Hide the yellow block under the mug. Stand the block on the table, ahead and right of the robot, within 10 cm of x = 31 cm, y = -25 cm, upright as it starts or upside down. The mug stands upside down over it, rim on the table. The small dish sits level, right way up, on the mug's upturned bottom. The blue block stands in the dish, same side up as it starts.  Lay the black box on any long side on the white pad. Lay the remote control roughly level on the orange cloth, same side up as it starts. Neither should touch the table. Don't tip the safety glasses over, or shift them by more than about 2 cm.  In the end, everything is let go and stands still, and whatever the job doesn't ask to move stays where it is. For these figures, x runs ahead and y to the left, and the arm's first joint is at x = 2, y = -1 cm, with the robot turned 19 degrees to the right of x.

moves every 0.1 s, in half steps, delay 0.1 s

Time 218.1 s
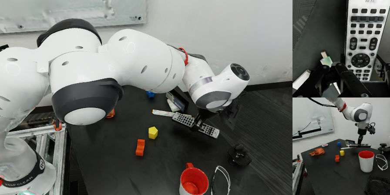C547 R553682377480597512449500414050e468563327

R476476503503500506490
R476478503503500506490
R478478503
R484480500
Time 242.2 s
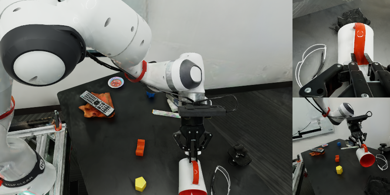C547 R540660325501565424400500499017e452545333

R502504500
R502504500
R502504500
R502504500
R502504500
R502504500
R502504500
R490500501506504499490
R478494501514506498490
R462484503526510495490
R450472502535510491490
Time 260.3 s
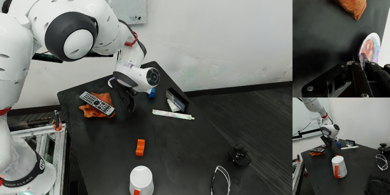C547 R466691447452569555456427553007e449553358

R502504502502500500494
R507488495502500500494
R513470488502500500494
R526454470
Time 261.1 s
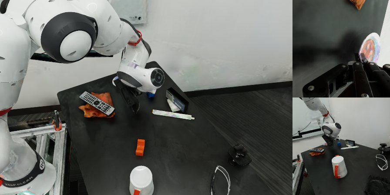C547 R473687445455568558456427552005e450551355

R493466463494494503494
R489470465495494505494
R488472467495496505494
R488474469495496505494
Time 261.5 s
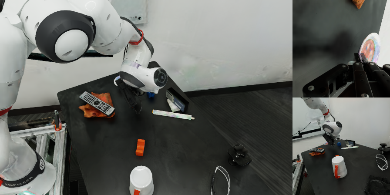C547 R475685443455568558455427551005e449550353

R486476472495496505494
R485476474495496505494
R485476476495496505494
R485476476495496505494
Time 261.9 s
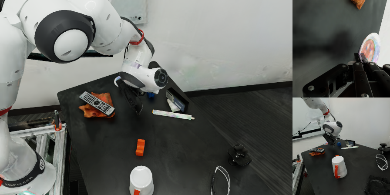C547 R475685442454568558455427551005e449549353

R487478479
R490484487
R493492493
R496500499
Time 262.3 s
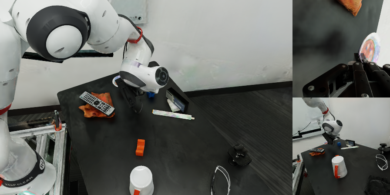C547 R474682439453568556456427552005e447547351

R498504502
R501506504
R502506504
R502506504
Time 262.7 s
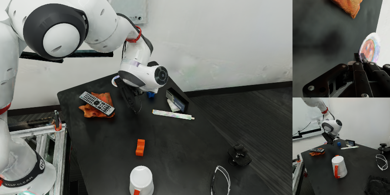C547 R473681438452568555456427552005e446546351

R502504504
R502504504
R504504503
R504504503
R504504503
R510498481502492500494
R515492458500484500494
R526480420502470500494
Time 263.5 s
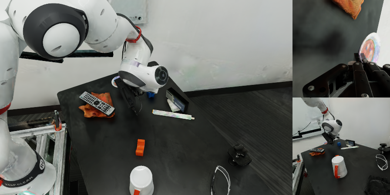C547 R473682437451569554455427552005e447546351

R535468393502460500494
R540458376504454499494
R541452368506452499495
R539450368506450499495
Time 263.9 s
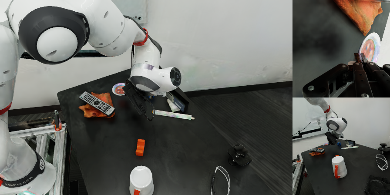C547 R478680421441569542446428544005e449546347

R535450368506450499495
R534452371506448499495
R534452373506448499495
R534454375506448499495
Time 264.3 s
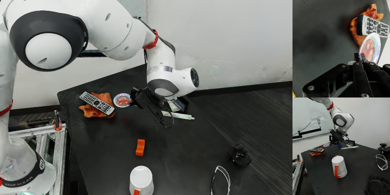C547 R483674399432569525437428529005e450546342

R536454374508448499495
R536454372508446499495
R536454372508446501495
R536454372508446501495
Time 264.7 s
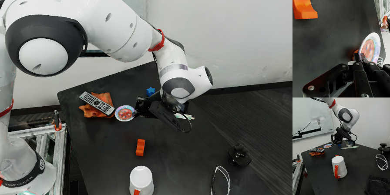C547 R489668378428569506432428512005e452546339

R536454374508448501495
R538456374508448501495
R536454372508448501495
R536454372508446501495
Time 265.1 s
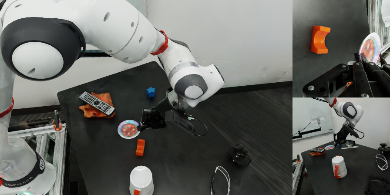C547 R495663357429569486431428494005e452545336

R534454373508446503495
R534454373508446503495
R532456373508446503495
R528474388508452503495
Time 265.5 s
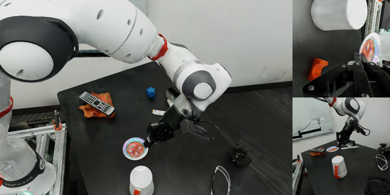C547 R502657336435568467435427477005e451544333

R517490401509458505495
R506524439508470503495
R498552470510480501495
R493558493510488501495
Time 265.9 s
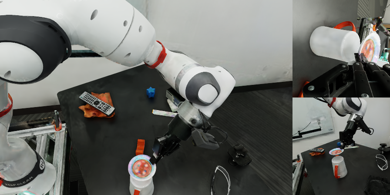C547 R506656322441567456441426467005e450543331

R494556501510490501495
R498540502508492501495
R500526502508494501495
R502516504508494501495
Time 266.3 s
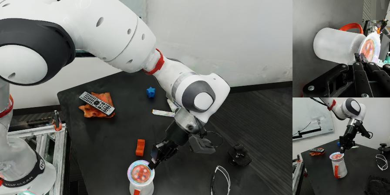C547 R505662321441567455442426465005e451544331

R502512504508494501495
R502512504508494501495
R502512504508494501495
R501510504508496499495
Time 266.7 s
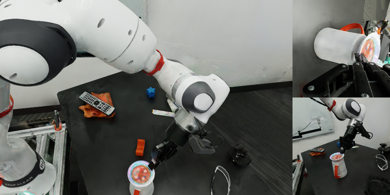C547 R505662321442568455443426464005e451544331

R498508502506498499495
R498504502
R496500502
R498498502
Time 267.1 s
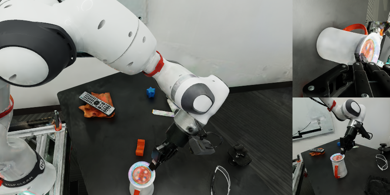C547 R505664321443569456443427461005e452544331

R498498502
R498498502
R498498502
R498498502
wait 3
R498498500500500500525
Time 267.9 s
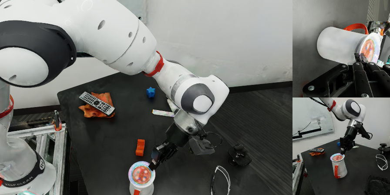C547 R505664321443569456443428461005e452544331

R498498500500500500525
R498498500500500500523
R498498500500500500514
R516484514500500500505
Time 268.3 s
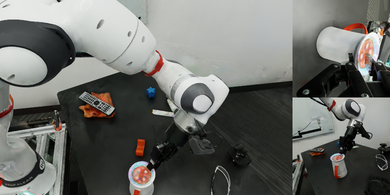C547 R505663321443569456443428461027e451544331

R534470526
R543466555504498499538
R547466581510498499538
R533486615518492498535
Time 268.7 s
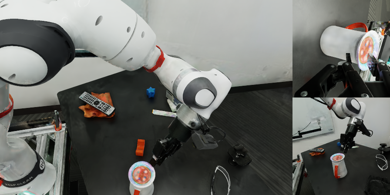C547 R508660325445571457442430459037e451543331

R518508637524488497526
R507524650528486494517
R506534653531484492508
R505536651533484490500
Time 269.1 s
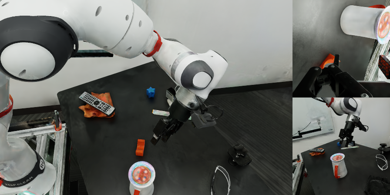C547 R511660346450579463442438447068e450543334

R501540647533484490500
R499540645533484490500
R497540648533484492500
R497540648533484492500
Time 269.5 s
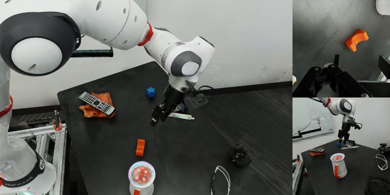C547 R511665369459587474443453433068e449543337

R499542649533484492500
R501546651533484492500
R501550651533484492500
R502550653533484492500
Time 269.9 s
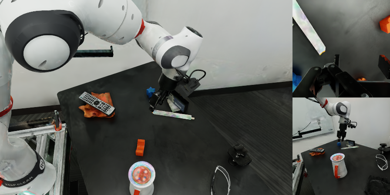C547 R510668392467593487446470422068e449544341

R502550653533484492500
R502550655533484492500
R504548655533484492500
R507544634529486494500
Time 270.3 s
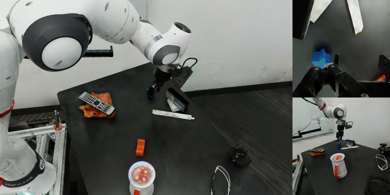C547 R509673415475597501451488414068e451547344

R511540614524488497500
R511534573516492500500
R514526543508494503500
R513522525504496503500
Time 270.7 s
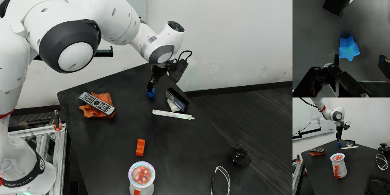C547 R509676429478597510455499410068e453551348

R510518517
R508518515
R506518513
R506518513
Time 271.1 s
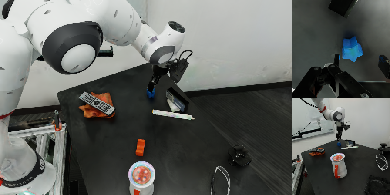C547 R510677430478597511456500410068e454552348

R503514510
R502508504
hold
R499496494
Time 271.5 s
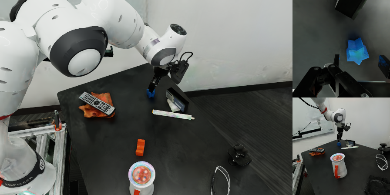C547 R510679432477597512457501410068e456554349

R499494494
R497494494
R497494494
R497496494
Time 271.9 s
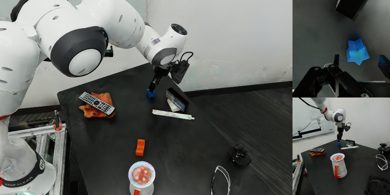C547 R511679432476596511457500410068e456555350

R497496494
R498496496
R498496496
R498496496
R498496496
R496498497
R496500497
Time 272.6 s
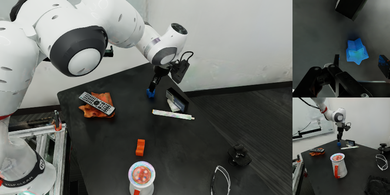C547 R511679432476597511457500410068e456554349

R496502497
R498502496
hold
hold
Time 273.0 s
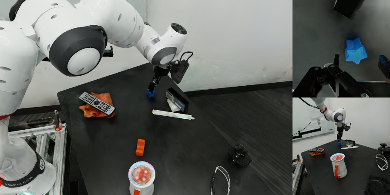C547 R510679432476597511457499410068e455554349

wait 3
R494516503502506500500
R488532502502512500500
R484548502502512500500
R484558504500514500500
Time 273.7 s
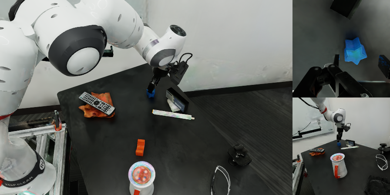C547 R509681431476596512455500410068e455554349

R487560510500510500500
R490560515500508498500
R496546517500506498500
R502532516500506498500
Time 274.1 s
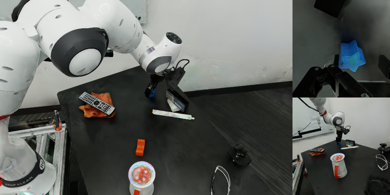C547 R506687430476596512453500412068e456555350

R506518513500506500460
R508512513500506498460
R508510513500504498460
R508510513500504498460
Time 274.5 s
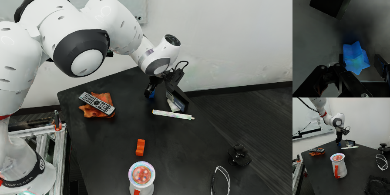C547 R506689431477596512452500412050e456556351

R507512511500502500460
R507512509500502500460
R507512509500502500460
R505512507500500500460
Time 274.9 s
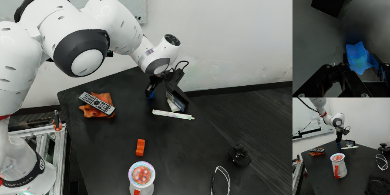C547 R506689431477596513451500413043e456556351

R505496507
R502478504
R500454502
R498430500
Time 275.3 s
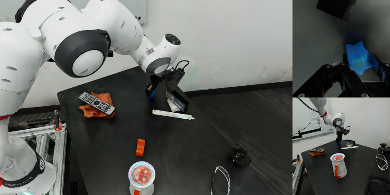C547 R507688432478597513450500413043e457556351

R496420497
R493418491
R490434485
R488454483
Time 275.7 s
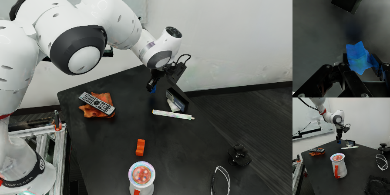C547 R508681434479597514451501413043e455554350

R486470484
R484478484
R484480484
R486480486
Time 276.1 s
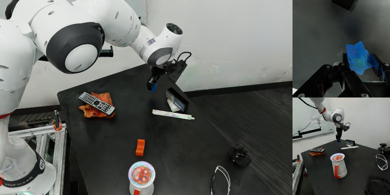C547 R508679434478597513451501413043e454553350

R491484489
R491490493
R494496497
R494500501
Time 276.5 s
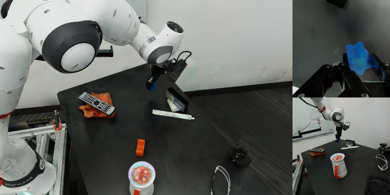C547 R507676432477597512451500413043e453551348

hold
R502502502
R504502503
R504502503
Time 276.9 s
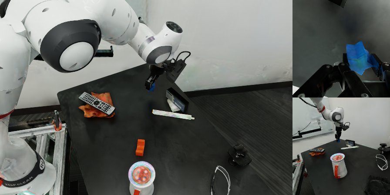C547 R506676432477596512451499413043e453550348

R504502503
R504502503
R504502503
R504502503
R504502503
R501496478
R500490452502502500490
R494480408502504500490
R488470375502506498490
R481460351500506498490
R474454342499506496490
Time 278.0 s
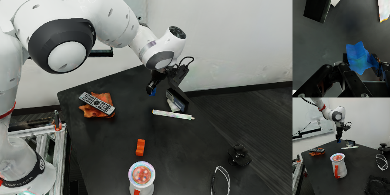C547 R507675420476596514448499415042e450546343

R468452343499506496490
R464454343499504496490
R464456345499504496490
R466458347499504496490
